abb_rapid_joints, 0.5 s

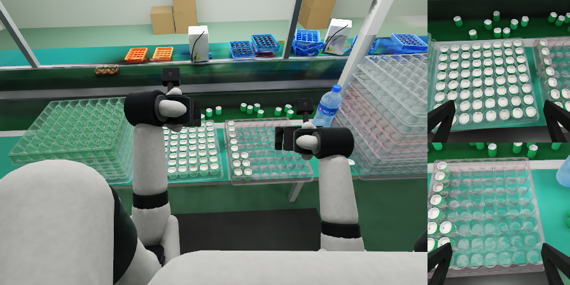R joints 14 1 -6 -137 -7 75 0, 545 -171 206, 75 -1 -66, 0 -100 1, 89. L joints 3 1 0 -142 19 90 19, 546 173 296, 75 0 -66, 0 -100 0, 89. Torso joints 704. Base. Camera 66 60 673, 70 2 -71, 1 -100 -2
T_ROB_R: MoveAbsJ [14.2,0.6,-5.7,-137.5,-6.5,75.4,-0.4], vmax, fine, tool0;
T_ROB_R: g_MoveTo 89.3;
T_ROB_L: MoveAbsJ [3.4,0.8,-0.4,-142.1,19.3,89.7,19.4], vmax, fine, tool0;
T_ROB_L: g_MoveTo 89.2;
Set_torso [703.7];
Set_base [0.0,0.0,0.0];

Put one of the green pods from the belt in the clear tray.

Set_base [24.9,4.2,0.0];
